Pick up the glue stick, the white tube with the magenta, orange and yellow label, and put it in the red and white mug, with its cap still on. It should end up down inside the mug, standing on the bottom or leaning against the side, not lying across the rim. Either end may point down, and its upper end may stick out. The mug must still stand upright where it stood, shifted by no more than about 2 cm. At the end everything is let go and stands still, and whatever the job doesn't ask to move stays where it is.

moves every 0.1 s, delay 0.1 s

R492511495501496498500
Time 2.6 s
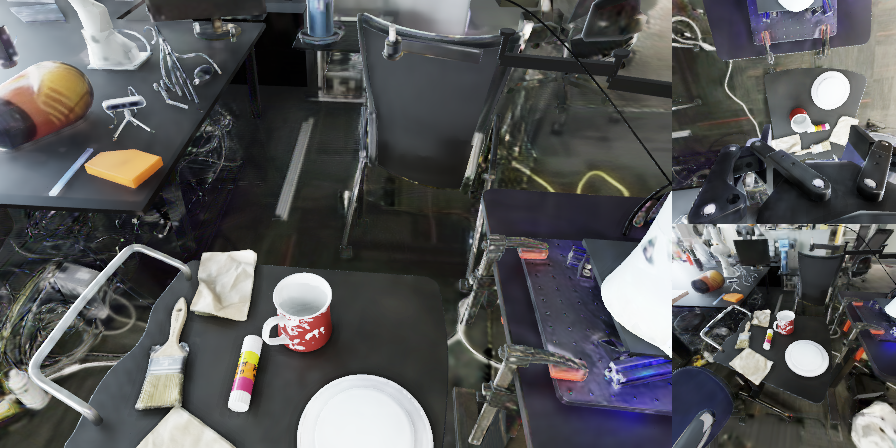C541 R540527378498600498477497403087e653478348

R483521489503491496500
R475531485504487495495
R469537484505484494495
R468538485506484493495
R476528492505487495500
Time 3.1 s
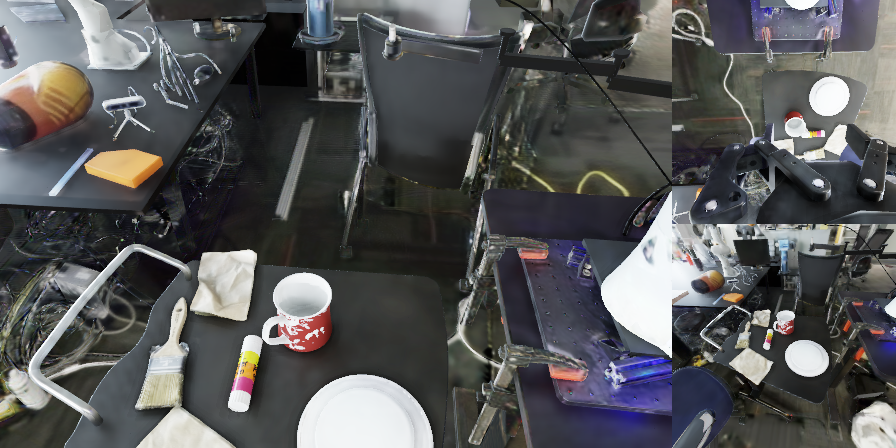C541 R535533373502600500486500401082e650475350

R476527492505487495500
R475528492506486495500
R472532490506484495500
R477526492505488496500
R476528492505487495500
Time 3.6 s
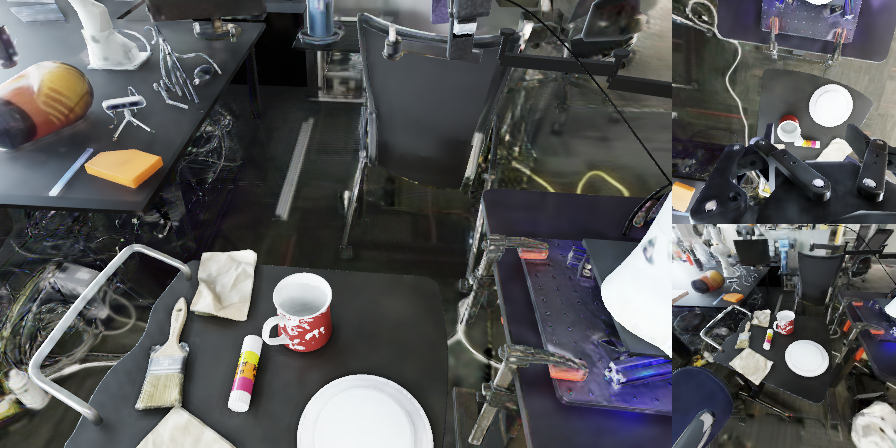C541 R525546367509599506504506400082e638470352

R475529492506486495500
R471532490506484495500
R476525492505487496500
R474526491505487495493
R472527492505486495493
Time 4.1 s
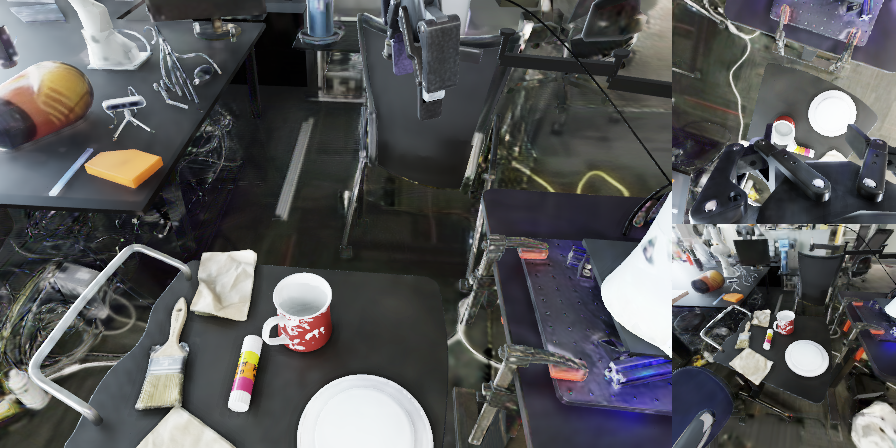C541 R518558362513598513520510403081e626466353

R468529490506485494495
R472523492505488495500
R471525491505487495500
R468527490505486495500
R466530489505484495500
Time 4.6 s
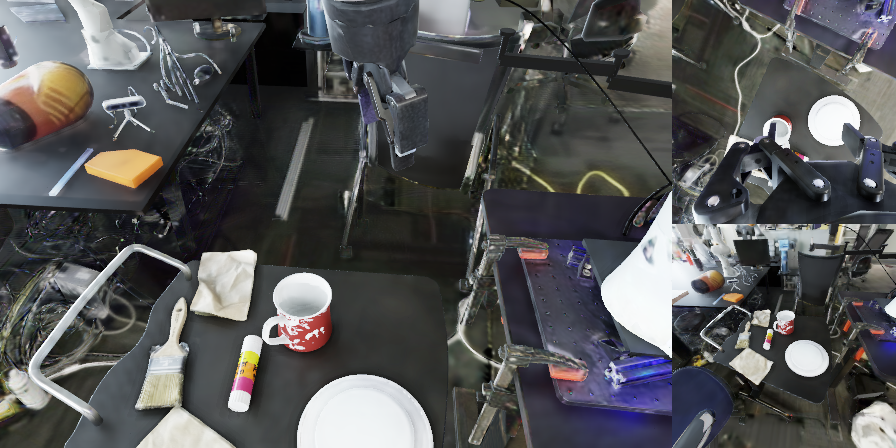C541 R511569358517596520535514407075e613465353

R471524491504487495500
R470526491504487495500
R468528491505486495500
R465531489505485495500
R471525490504488496500
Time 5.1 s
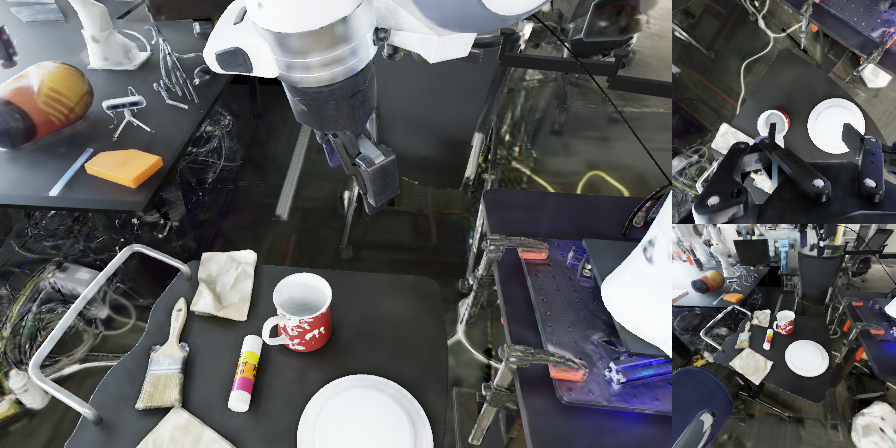C541 R503579353519594528551515415075e598466352

R470527489504487495493
R468529490505486495493
R465533488505484494495
R470527490504488496500
R469530490504488495500
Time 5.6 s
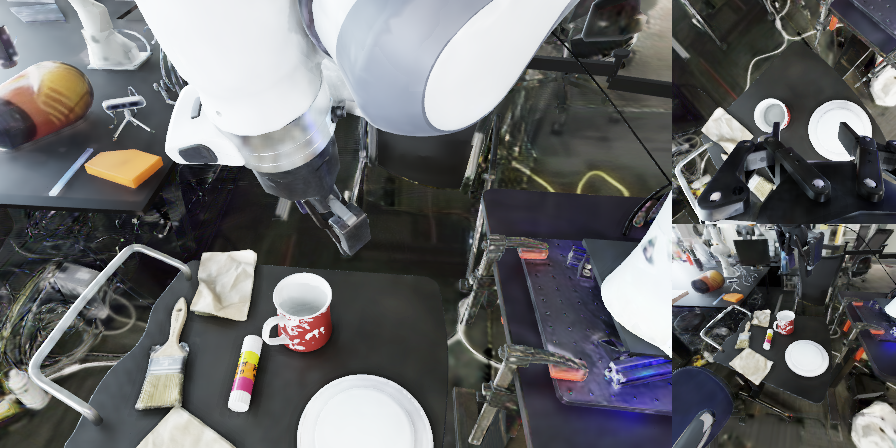C541 R495591349519591536564516425068e583469350

R468531490504486495500
R465534489505484495500
R471527490504488496500
R470530489504488495500
R468532490504486495500
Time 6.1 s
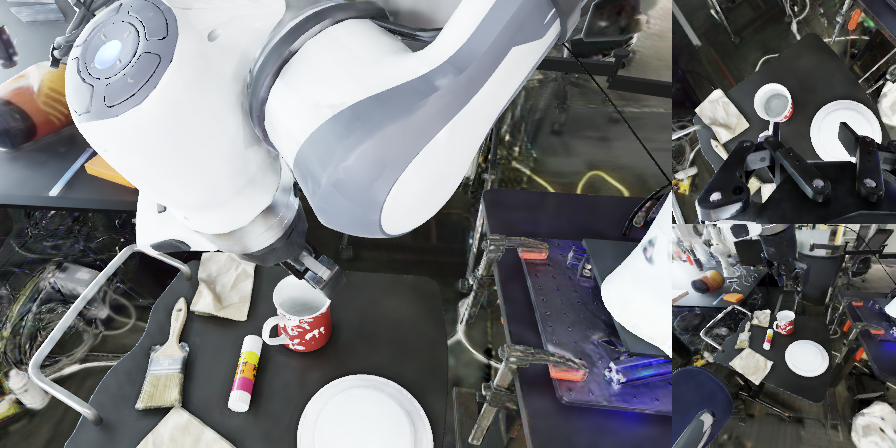C541 R488602345519588544576515437068e569476347

R466536489505484494500
R472529491504488496500
R471532490504488495494
R470533491504487495494
R467536490505485494495
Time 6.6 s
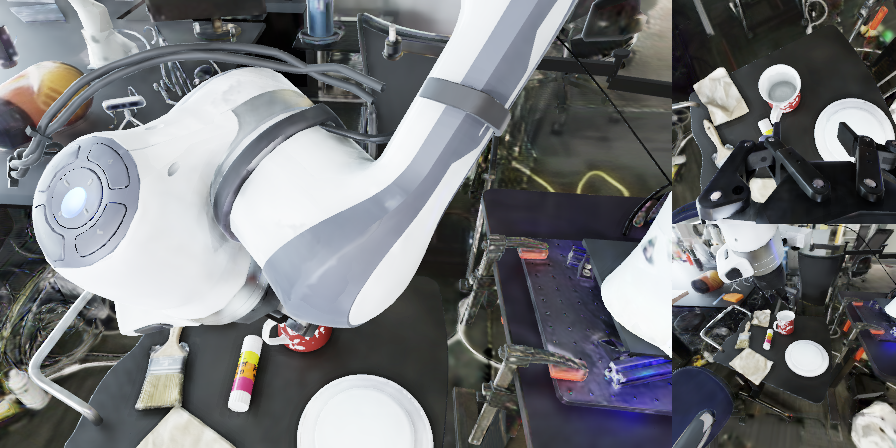C541 R481614341517585550586512450064e557484343

R473529493504488496500
R473532493505487495500
R472533494505486495500
R470537494506485494500
R474530496505488495500
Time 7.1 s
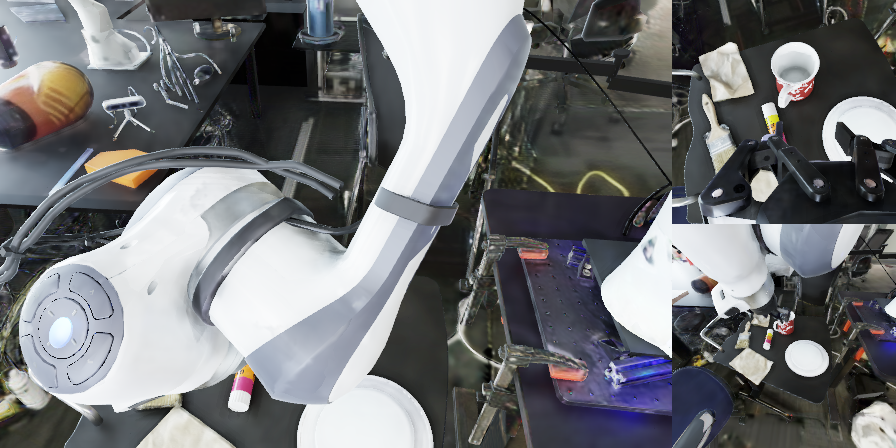C541 R474627338513582556593509465062e548495340

R475533497506488495500
R474535499506487495500
R474537500507486495500
R477531500506488496500
R480528501505490497500
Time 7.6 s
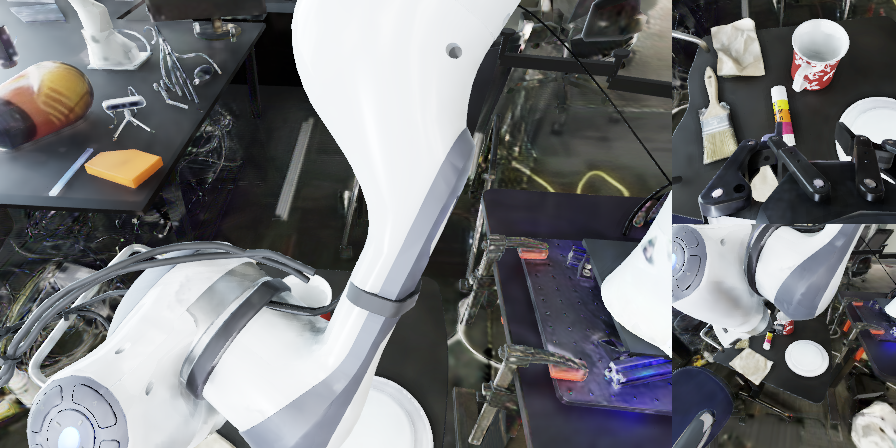C541 R468640336509578561598504480062e541506335

R482524503504492497500
R483521504504493498500
R484518504503494499500
R486515503503495499500
R487513502502495500500
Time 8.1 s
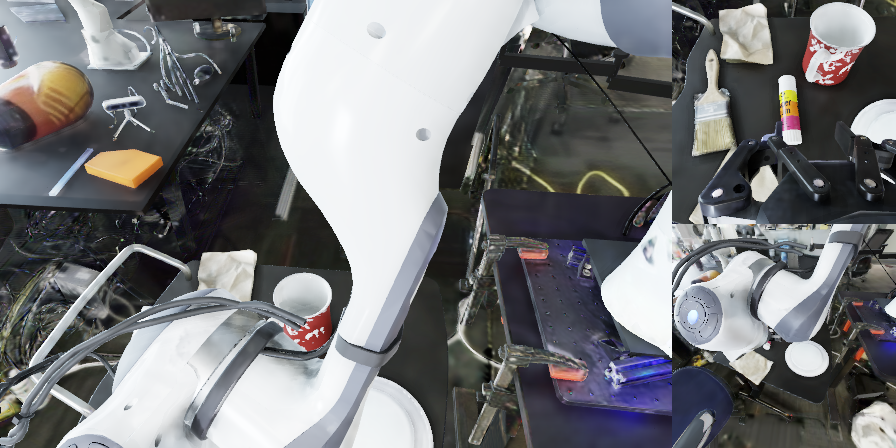C541 R466650337507576565599501488062e537515333

R487511502502496500500
R487510502502496500500
R487509502502496500500
R487510502502496500500
R488507501501496501500
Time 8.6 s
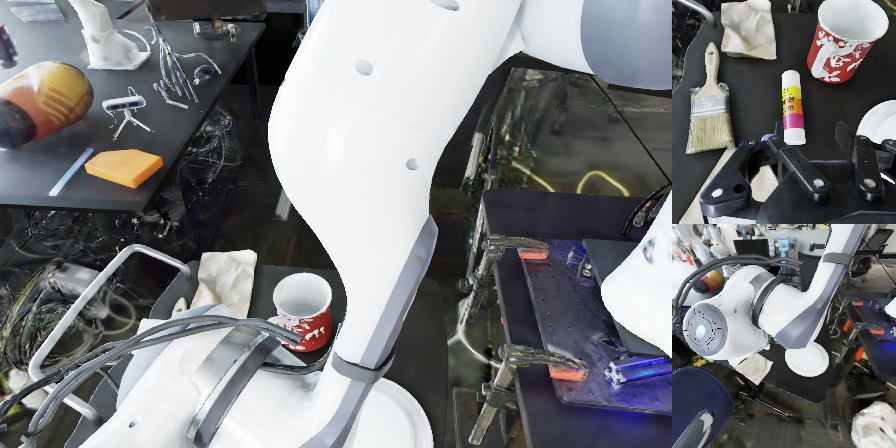C541 R465654338507575566600499491062e536519332

R489505501501497501500
R489502500501497501500
R489500500
R489500500
R490500501
